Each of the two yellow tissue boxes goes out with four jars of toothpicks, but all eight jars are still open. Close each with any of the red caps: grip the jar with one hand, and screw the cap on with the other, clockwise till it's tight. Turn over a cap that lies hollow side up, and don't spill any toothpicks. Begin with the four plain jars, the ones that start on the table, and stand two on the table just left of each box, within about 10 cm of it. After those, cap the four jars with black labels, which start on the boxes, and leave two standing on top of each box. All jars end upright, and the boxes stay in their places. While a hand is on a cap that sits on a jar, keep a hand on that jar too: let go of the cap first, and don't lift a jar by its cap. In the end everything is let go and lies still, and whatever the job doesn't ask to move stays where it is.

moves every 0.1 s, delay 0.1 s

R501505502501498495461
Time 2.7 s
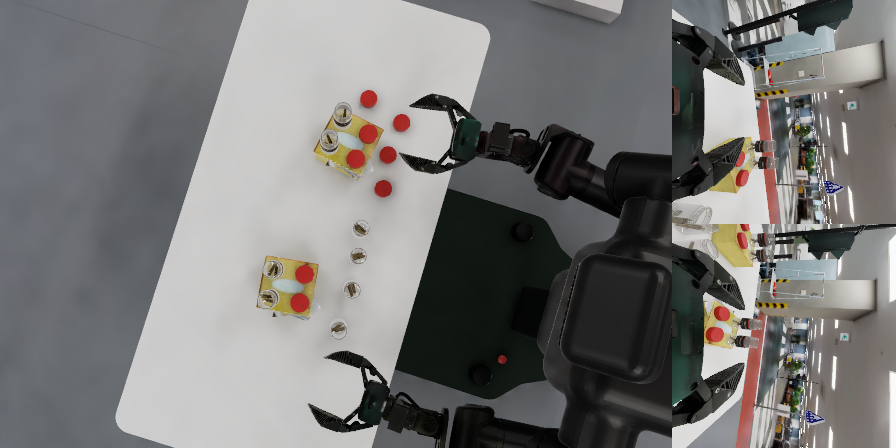C586 R533786319402505520519492598096e674772270 L488795193406510533534511594095e634775155

R502510503502496491461
R503510505504493488466e514493544 Le495497478
R504514506505492484481e515490557 Le493495471
R504514506507492483495 L502501503
R503512505505492485500
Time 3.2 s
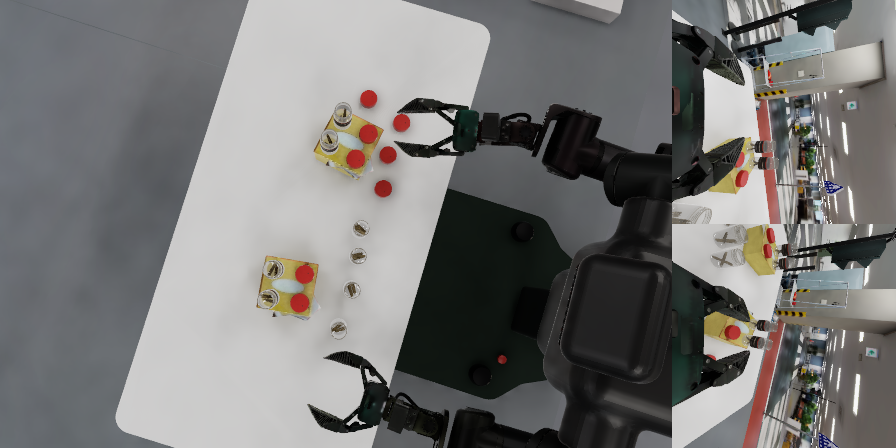C586 R535794321404527511507485599057e678769285 L488795193406510533534511594095e632774150

R502511506505492485500e495495544 Le491494473
R502511508505492485500e491494547 Le487492465
R502511507505491485500 L509506506500503499460
R502512507505492484500 L516510509500503498460
R501512507505492485500 L523515512500504497463e499485472
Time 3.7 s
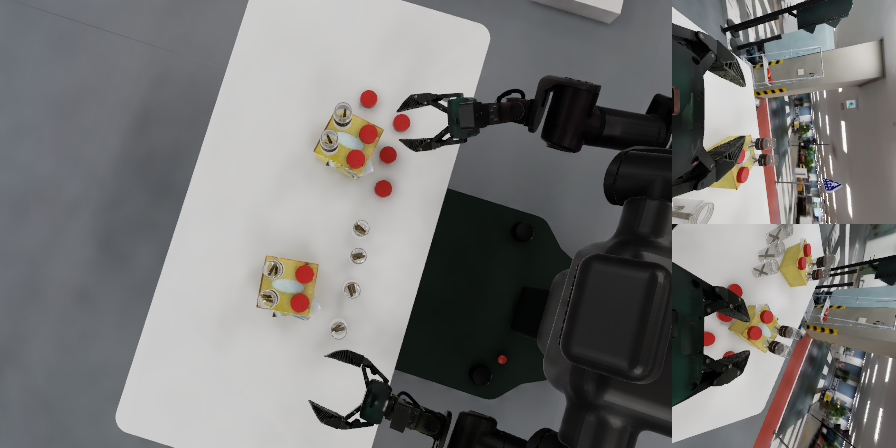C586 R537803324416554501487478597057e673766307 L490796194407510535536510593084e631772143

R500511505505491485500 L527515515501505497477e498483468
R502515505505492484500 L529518516501506496493
R501514506505492485500 L529519515501505496500
R502515505504492484500 L529518515500505497500
R503515506504492484500 L529518515500506497500e498488480
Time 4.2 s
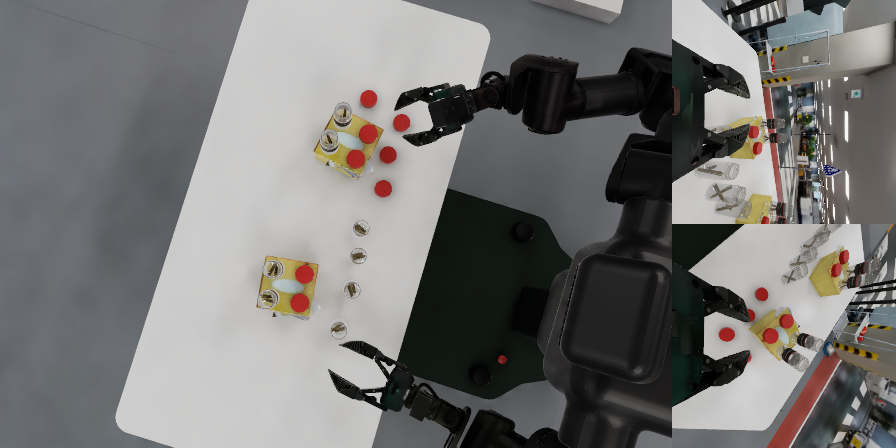C586 R539811327436577495466478591057e660761328 L504803203411513544545508589054e634766137

R502515506505491484500 L529518514500506496500e496488479
R503517507505492483500 L529519514500505496500
R503516507505492483500 L526519516501505496500
R503516507505492484500 L522519517501505496500
R504516508505492484500 L513519521500505496500
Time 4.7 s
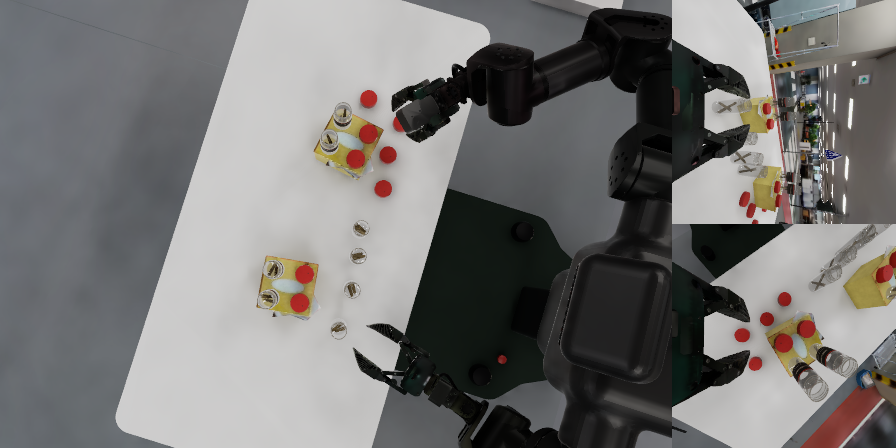C586 R541819330463593494447484583057e640751344 L518811213417517554555505583054e636763134

R504516508504492484500 L506519523500504497500
R502509507503495490500 L501512514
R502507506503497492500 L501511510500502498500e485505492
R503509505503497491500 L501512511500502497500e483505491
R501509504503496492500 L501512510500502498500
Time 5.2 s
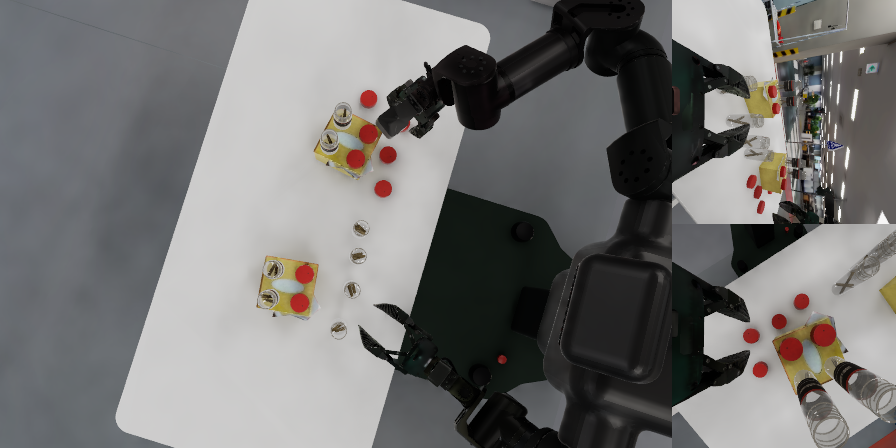C586 R543825333485599496436493576057e625744348 L520817224422519560561502579054e632767137

R502507503502497493500 L501511507
R501504502501498496500 L500509501499500499500
R500503502501498497500 L500506500500500498500
R501503502501498497500 L501507500
R501504502501499497500 L501508500499500499500
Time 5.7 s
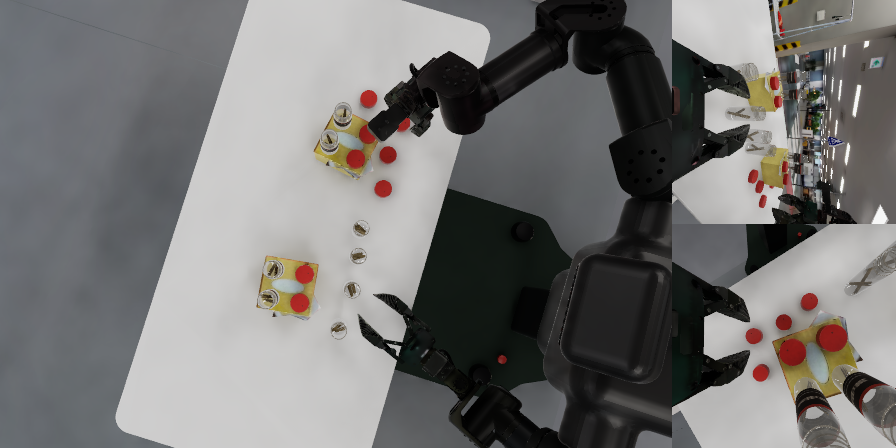C586 R544828334494600499432497573057e619743348 L520820229425520563564501577054e629770138

R501504502501499496500 L501508500499500499500e489500491
R501503501501498496500 L500507500499500498500
R500503502501498497500 L501507499
R500502501 L500506496
L500505494
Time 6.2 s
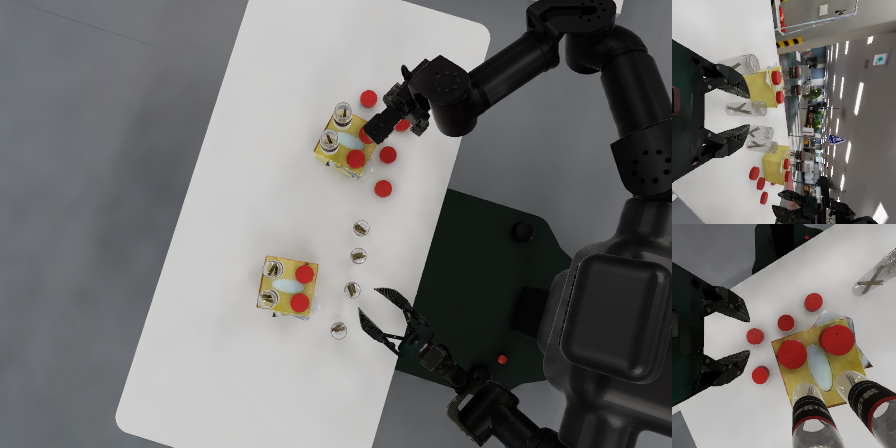C586 R544830334500600500430500571057e615742348 L521822232426521564565500576054e627771138

L500505493
L501504493
L500504493
L500504493
L501503495
L501502497
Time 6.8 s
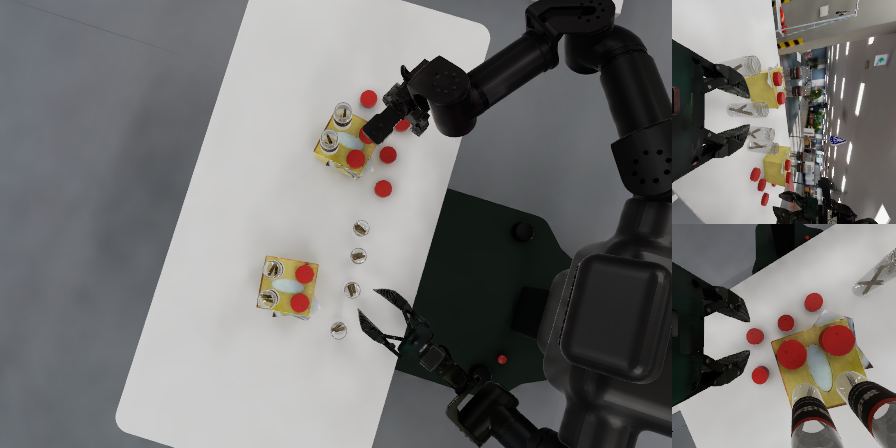C586 R544830334500600500430500571057e615742348 L521822231426522563565500576054e626771137

L500501498
hold
hold
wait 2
R502512501 L490505508
R503524503 L480510515
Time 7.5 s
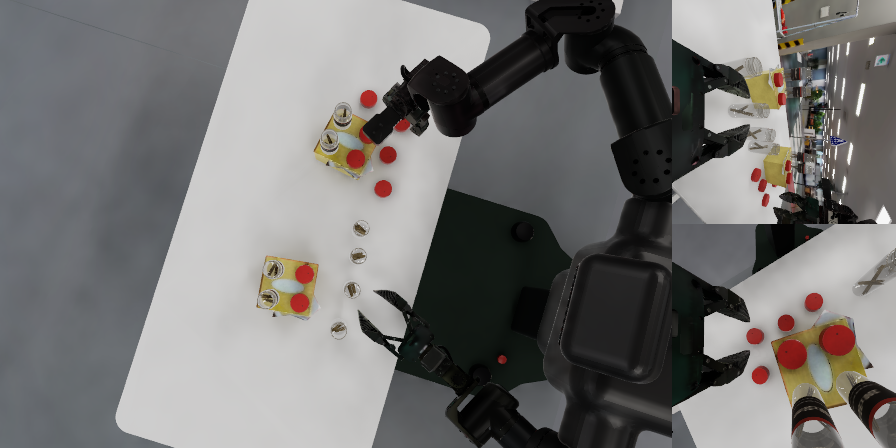C586 R544830334500600500430500571057e615743347 L520823231425522563565500576054e625772137

R504528501 L476510519
R502525500 L477510519
R500517499 L484507514e480511507
R500511500 L489504509e483506501
R499505501500501500480 L495503505500501500470
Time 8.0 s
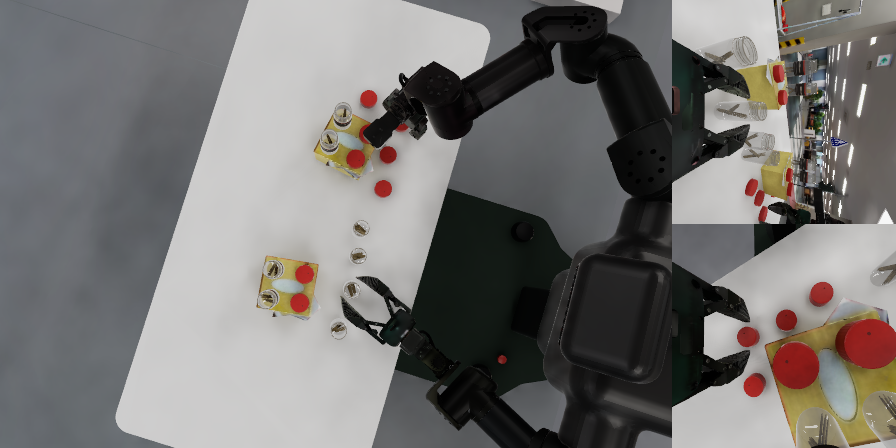C586 R545842335500600500430500571057e615747345 L511828238425522563564500577054e617778143

R500503501500501500481 L498501503500501500470
R499501500500500501485 L499500501500501500477
R500500500500500501494 L499500501500500500485
R500491498500499501500 L499500501500500501485
R500481495500498501500 L499500501500500501485
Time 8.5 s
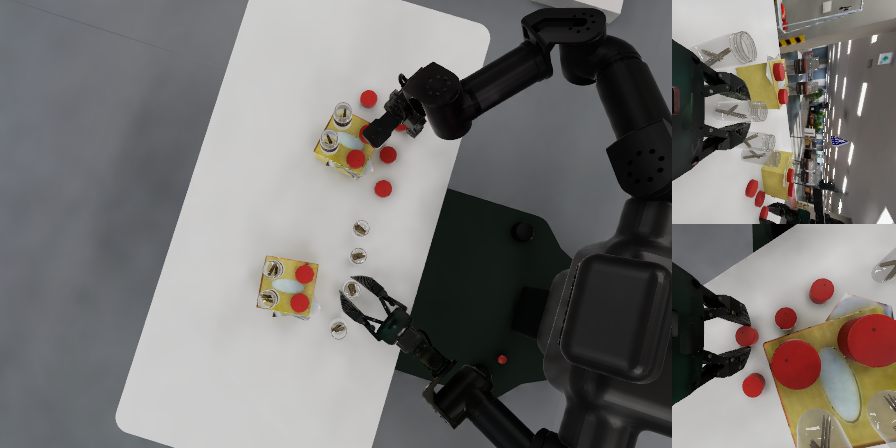C586 R545842335500600500430500571042e616748345 L510829239426522563565500576039e615779143

R499473488499495504500 Le494500495
R499471481499492507506 Le494499494
R500475481499492506500
R499478477498490507500
R498478473498488509500
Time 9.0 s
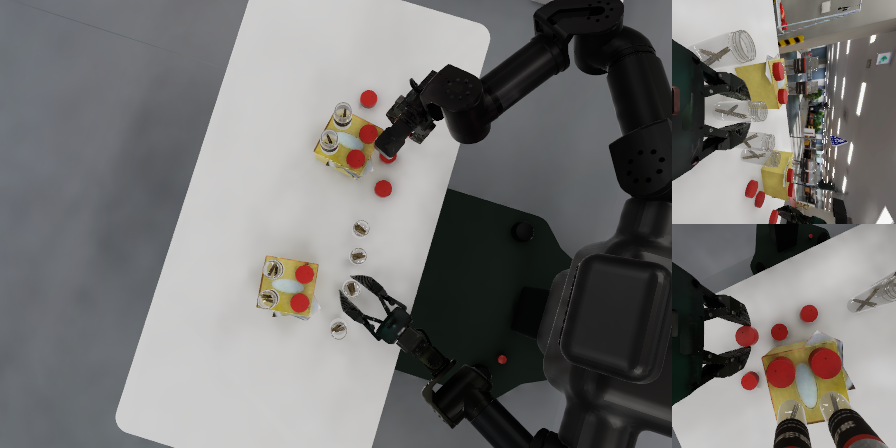C586 R545830327492600498423495563042e620743348 L510829239426522563565500576039e613779142

R499484478499491508500
R497487477498490508500
R496487472498487510500
R495486470498485512500
R496486469498485512500
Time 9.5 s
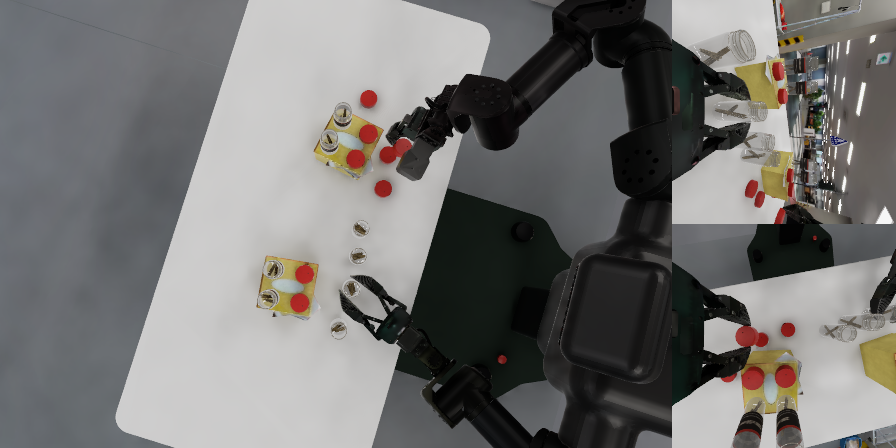C586 R542822314476597491413482546042e628740350 L510828239426521563565500576039e613779142

R496486470498485511500 L501492499e497497492
R496486469498485511500 L501484500498501500490e498495489
R496486471498486512500 L501481502494502504490
R496486470498485512500 L501482501490503507490
R496487470498485511500 L503488501487504508490
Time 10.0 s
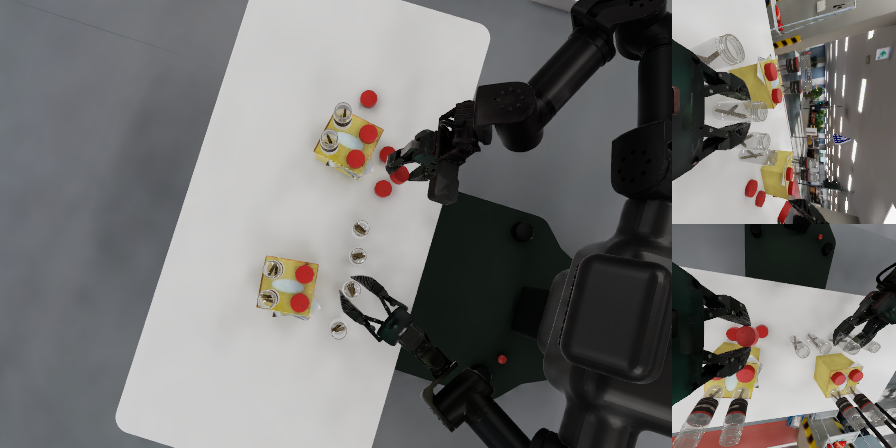C586 R539815297459589479409464522042e635735352 L510824239426524563566508575039e612777138

R496488470498486511500 L503489502486504509490
R496491469498486511500 L504490502485504509490
R496492468498485511500 L503489503485505509490
R495493469498485511500 L502489503485505509490
R494493469498486511500 L502489503485504510490
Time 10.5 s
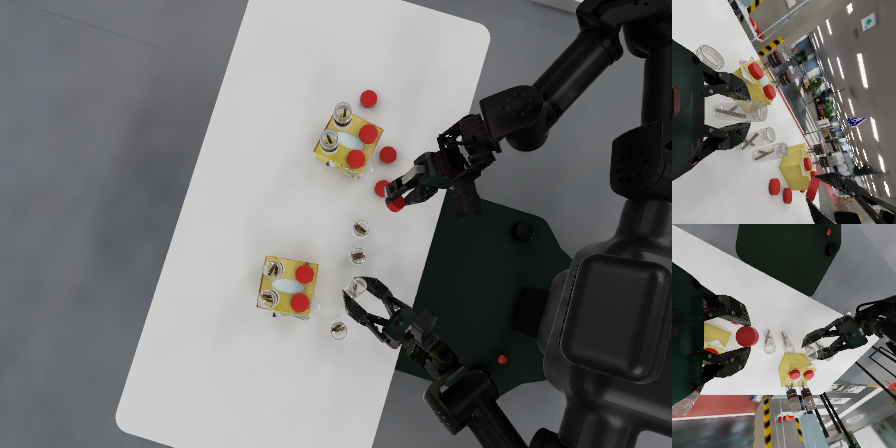C586 R536808281449578463417445498042e637735352 L511821239427530561568538563039e609775133

R494493469497486511500 L503489503485505509490
R495492468497486511500 L504490503485505509490
R494493470498486511500 L503489503486505510490
R494492468498485511500 L504490504486505509490
R495495483499492506500 L502493503492502505490
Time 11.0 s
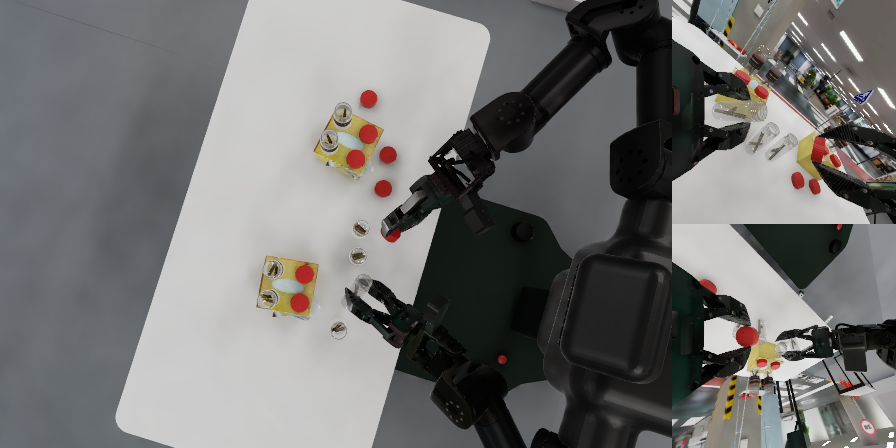C586 R533804264447565445433428480042e635740350 L513818239426535557563565542039e604774131

R495495486499494505500 L502492504494502504490
R495494481498491507500 L502494502491503505490
R495494481498491507500 L502492503491503506490
R496497491499496504500 L501494502495502504490
R496498492499497503500 L502494504497501502490
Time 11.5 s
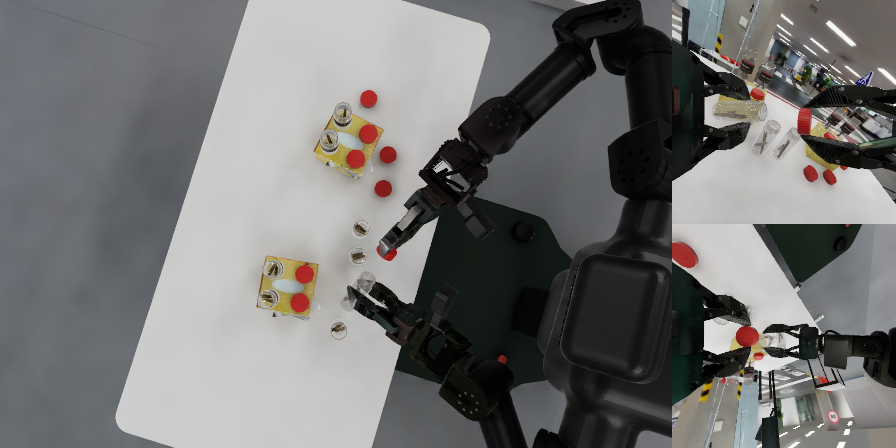C586 R531801255449558436445421473042e631745348 L514816239425537555559576529039e600775131

R497499490499496503500 L502494503497501502490
R496499490499497503500 L503493505498501502490
R497499492500498502500 L501495504498501502490
R498499492500498502500 L501495504498501502490
R498499494 L501495503
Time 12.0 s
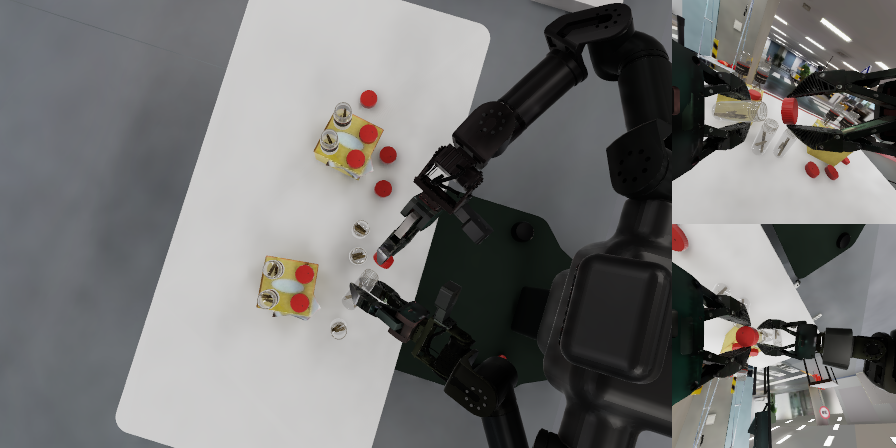C586 R529801251450555433450418470042e628748346 L515814240425538554556579523039e599775132

R498501495 L502495504
R497503495499499501500 L502494505
R498503497 L502494504
L501495503
L500497502
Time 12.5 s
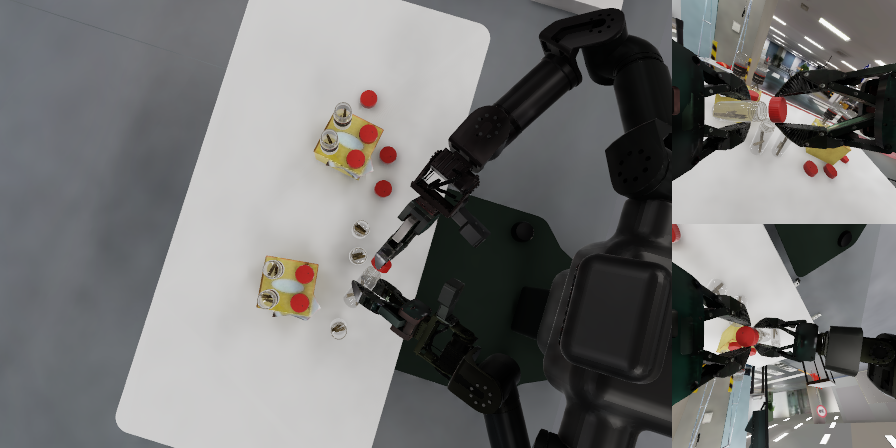C586 R528802249450554432452418470042e627750345 L516813242425538554556580522039e598776133

R499498499 L499497501
R499498499 L499497501
L499497501
L499497500
hold
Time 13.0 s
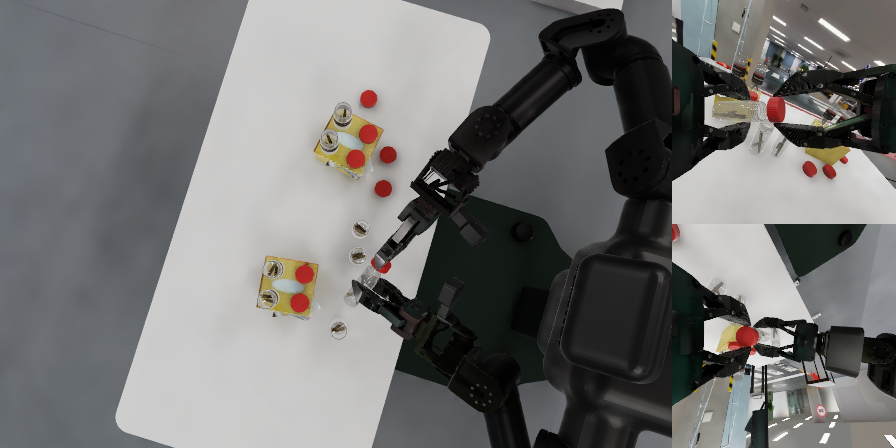C586 R528802248450554432452418470042e627750345 L516813242425538554556580523039e598776133

hold
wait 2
R497504496
R495508493501500500500
R495509493
R497506496
